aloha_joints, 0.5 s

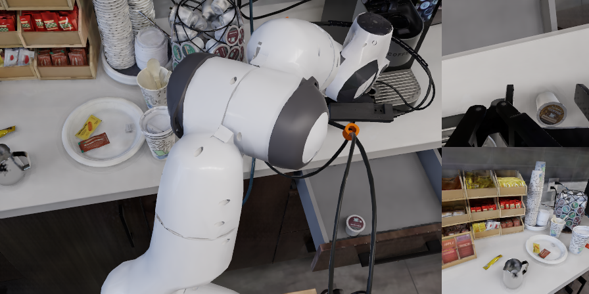R joints -27 26 -16 -110 14 137 -42, 476 -416 106, 5 0 -100, 17 99 1, 69. Camera -212 -27 1107, 55 -8 -83, -14 -99 0
[-0.469, 0.452, -0.275, -1.925, 0.244, 2.399, -0.732, 0.79]

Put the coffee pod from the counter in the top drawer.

[-0.416, 0.566, -0.274, -1.717, 0.204, 2.271, -0.609, 0.78]
